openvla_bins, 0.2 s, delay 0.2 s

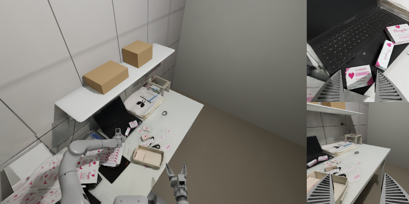R 159 457 1063, -2 -45 90, 100 3 3, 119. L -321 350 1424, -15 16 98, 98 -13 17, 81. Camera 1311, 3 -70 -72

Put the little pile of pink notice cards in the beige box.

128 128 128 128 128 128 253 128 129 129 128 128 128 171
